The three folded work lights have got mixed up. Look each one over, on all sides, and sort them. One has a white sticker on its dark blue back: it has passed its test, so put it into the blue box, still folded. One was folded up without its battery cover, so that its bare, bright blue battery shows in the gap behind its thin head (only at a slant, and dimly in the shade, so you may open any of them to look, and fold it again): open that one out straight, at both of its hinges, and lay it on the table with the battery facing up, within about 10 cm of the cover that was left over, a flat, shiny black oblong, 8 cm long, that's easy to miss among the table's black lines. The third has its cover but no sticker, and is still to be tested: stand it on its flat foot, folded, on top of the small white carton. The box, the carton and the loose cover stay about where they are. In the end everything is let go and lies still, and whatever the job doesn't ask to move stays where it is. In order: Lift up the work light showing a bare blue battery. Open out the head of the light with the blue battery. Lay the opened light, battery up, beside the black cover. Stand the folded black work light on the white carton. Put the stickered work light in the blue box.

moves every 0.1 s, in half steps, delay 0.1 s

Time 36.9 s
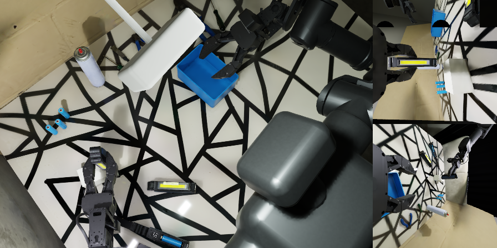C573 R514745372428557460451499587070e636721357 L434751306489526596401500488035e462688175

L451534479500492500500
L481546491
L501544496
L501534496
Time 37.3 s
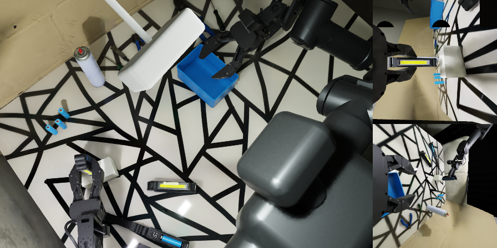C573 R514745372428557460451499587070e636721357 L425756303484525595401500484035e462690176

L500522498
L500520498
L500512498498500500531
L500508498498500500531
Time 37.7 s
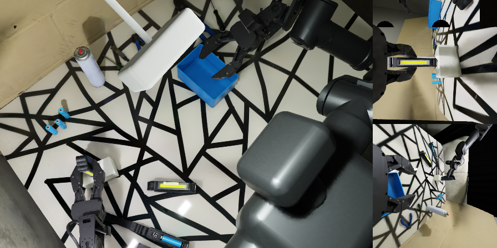C573 R514745372428557460451499587070e636721357 L425760303484526595401500483038e461692177

L500506498498500500525
L500506498498500500510
L500506498
L500506498
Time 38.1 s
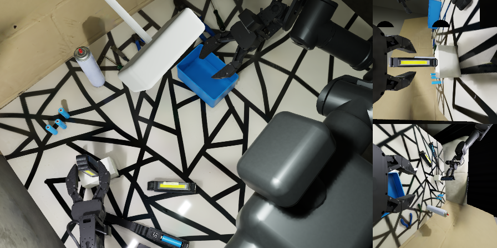C573 R514745372428557460451499587070e636721357 L425760303484526595401500483065e461692177

hold
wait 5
R494510477501504494500 L505494474
R486520453502508488500 L509488451
R477534413503512482500 L513476425
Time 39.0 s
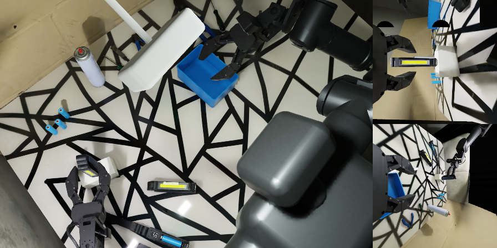C573 R513747370429560463454500589070e635722357 L426760300484526595401500483066e463690175

R469542391504516478500 L519468416
R463544367504516476500 L514466431
R457540364507516475500 L512470455
R457530364506514477500 L507478481
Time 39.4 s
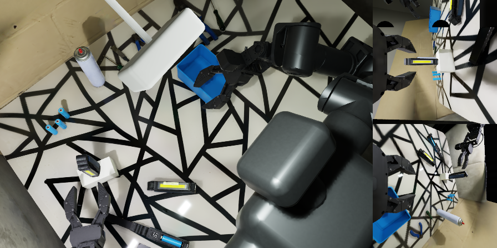C573 R508757350436573475468505595070e624729359 L428754286484527595401499483066e469680168

R469524413507510483500e386498559 L503492492
R472540393509514473500e363486563 L504498501
R468552360511520463500e331486557
R463564333512526455500e299494533
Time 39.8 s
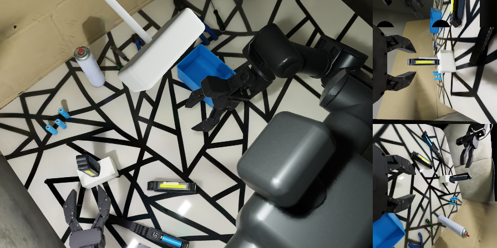C573 R501762336439576480474505597070e608732363 L428752284484527595401500484066e470678167

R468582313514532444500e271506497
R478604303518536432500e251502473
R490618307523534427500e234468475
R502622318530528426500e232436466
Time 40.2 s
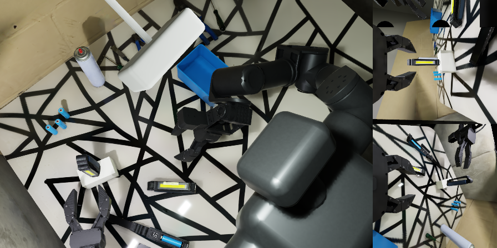C573 R490766312445582483489513599070e585733363 L429752284484527595401500484066e470677167

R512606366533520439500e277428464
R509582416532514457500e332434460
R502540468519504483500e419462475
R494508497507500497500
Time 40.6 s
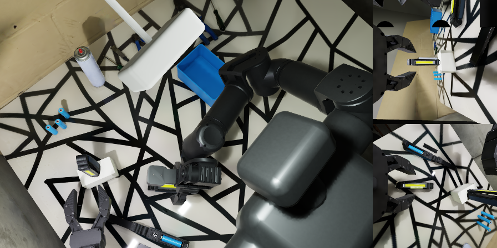C573 R490781288473596499504502600070e552725358 L429752284484527595401500483066e471677166

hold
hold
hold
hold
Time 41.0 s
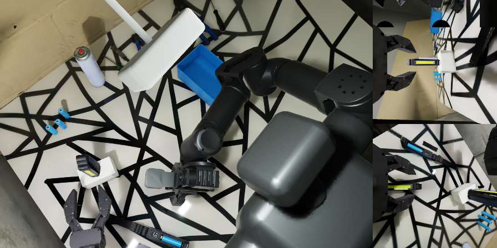C573 R490782288474596501505500600070e550724357 L429752284484527595401500483066e471677166

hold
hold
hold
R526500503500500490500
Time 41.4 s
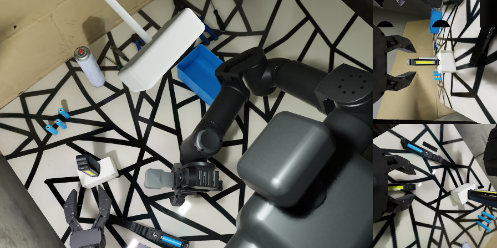C573 R489782288474596501504500600070e549723357 L429752284484527595401500483066e471677166

R550500505499498482500
R571500511501498474500
R585500515500498467500e481442537
R562518515502498476500e487458526
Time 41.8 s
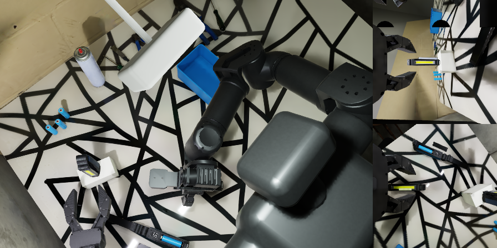C573 R502782288490600499503501600070e547719360 L429752284484527595401500483066e471677166

R536538515502500486500
R521560508501502492500
R509572504e496498499
R506562501e490488500
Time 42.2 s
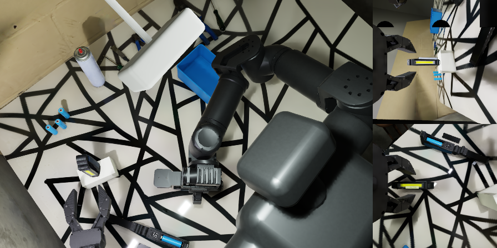C573 R509790290499600500503500600070e546715363 L429752284484527595401500483066e471677166

R499542506
R497522504500500500460
R500508500498500500460
R500502498498500500460
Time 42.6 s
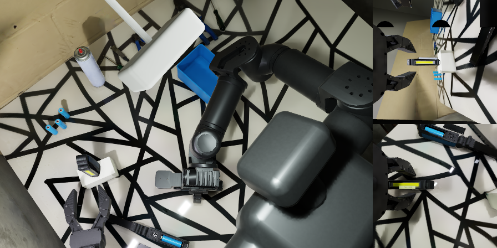C573 R509798290500600500503500600063e545714362 L429752284484527595401500483066e471677166

R500500498500500500460
R500500500500500500466
R500502500500500500466
R500500500500500500466
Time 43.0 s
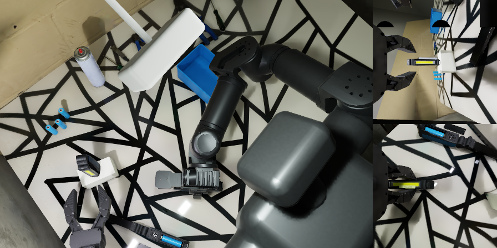C573 R509798290500600500503500600035e545714362 L429752284484527595401500483066e471677166

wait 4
R500472500
R500444500
R489432526500504502490
R482438556500510502490e503430549
R472450599502516502490e521416567
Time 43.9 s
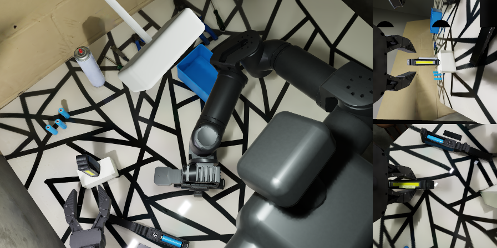C573 R509788293501600499505501600035e546710366 L429752284484527595401500483066e471677166

R463456625503518505490
R465464638502522502490
R466464634500522502490
R463464636502522502490e547438545
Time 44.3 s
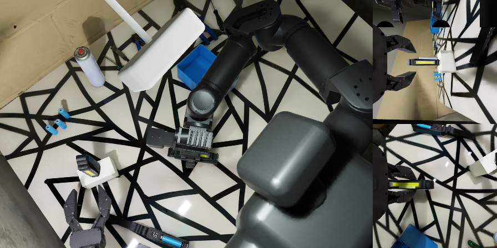C573 R503781316500600499517501598035e553697378 L429752284484527595401500483066e471677166

R464464634502522500490e540440536
R467462638504522501490
R469464637502524502490
R495472629500528502490
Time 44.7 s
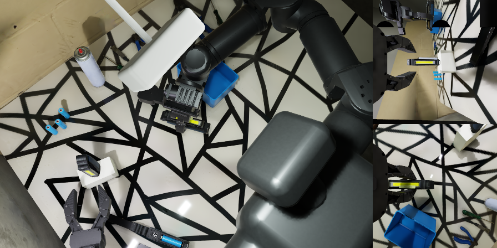C573 R498775342500600500532500595035e563687385 L429752284484527595401500483066e471677166

R520480626502530502490
R552490619502532500490
R569492616500536500490
R573496605500534500490
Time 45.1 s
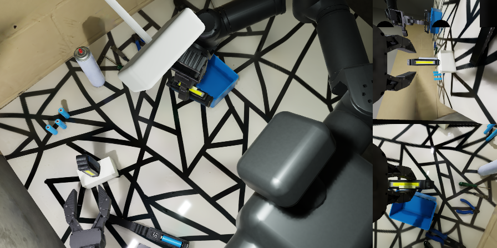C573 R504772367500600500551500586035e576684390 L429752284484527595401500483066e471677166

R568496598500530502490
R550496570500522502490
R535496555500518500490e543506500
R514496525500508500490e520508500
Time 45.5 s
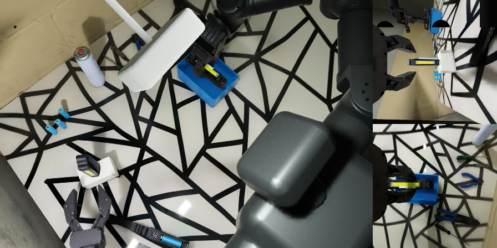C573 R516771384500600500567500575035e591682392 L429752284484527595401500483066e471677166

R504500509
R500498498
hold
hold
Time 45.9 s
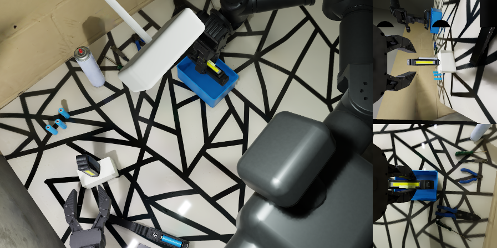C573 R517771386500600500568500573035e593684392 L429752284484527595401500483066e471677166

R502522498500502500505
R506546499502504500500
R509574497
R505588495
R505584495
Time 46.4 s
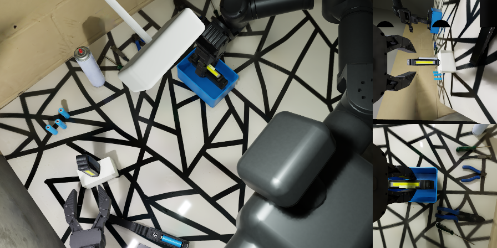C573 R518782387499600501570500572036e593687391 L429752284484527595401500483066e471677166

R503574496
R501550496
R501534496e495524495
R500520498e499518496
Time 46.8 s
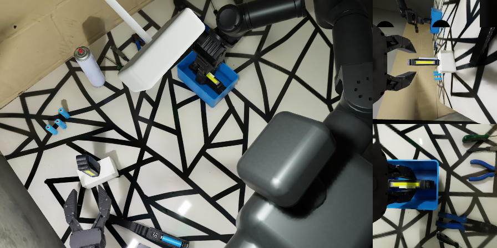C573 R518794386500600501570499572036e590691390 L429752284484527595401500483066e471677166

R500514498
R498506500498500502514
R496502499500500502510
R498500500500500500508
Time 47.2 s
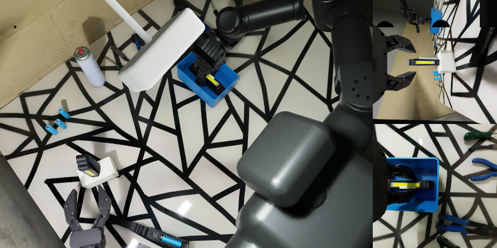C573 R518797386499600500570500572040e590693390 L429752284484527595401500483066e471677166

hold
hold
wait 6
R500468500
R500436500
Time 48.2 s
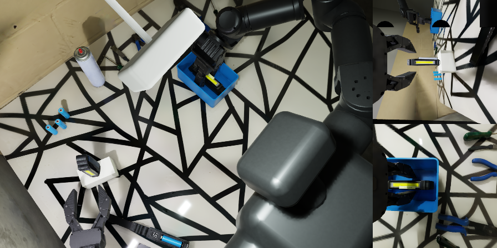C573 R518796386500600500570500572045e590693390 L429752284484527595401500483066e471677166

R495398505
R497380506
R495396505
R495420505
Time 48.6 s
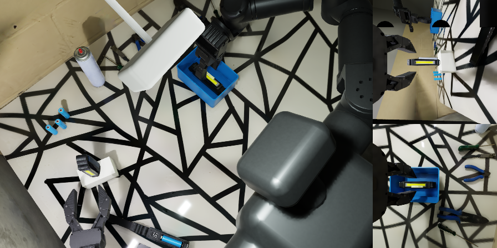C573 R519777386501600500570500572045e594687391 L429752284484527595401500483066e471677166

R497458504
R497484504
hold
hold
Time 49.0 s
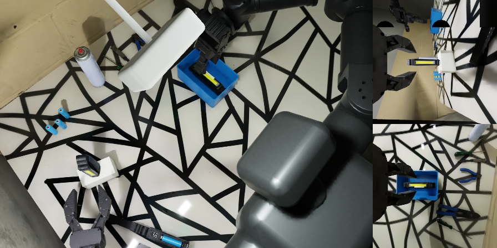C573 R518769386500600500570500572045e595684391 L429752284484527595401500483066e471677166

hold
hold
hold
hold
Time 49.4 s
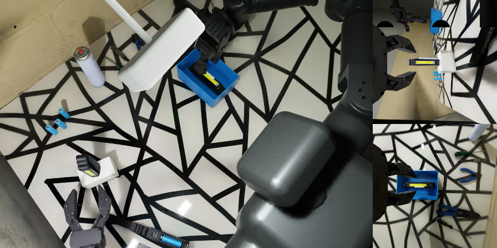C573 R518769386500600500570500572045e595684391 L429752284484527595401500483066e471677166

hold
hold
hold
hold
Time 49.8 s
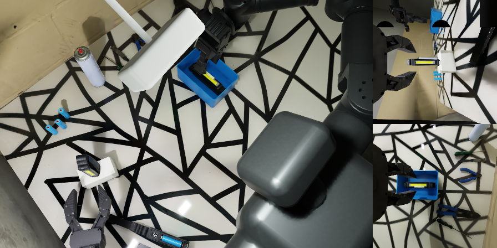C573 R518769386500600500570500572045e595684391 L429752284484527595401500483066e471677166

hold
hold
hold
hold
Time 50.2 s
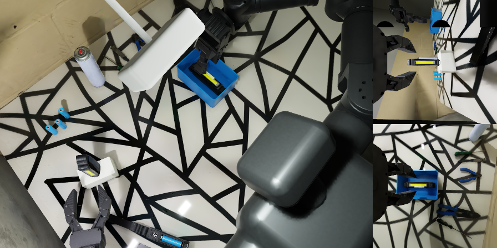C573 R518769386500600500570500572045e595684391 L429752284484527595401500483066e471677166

done
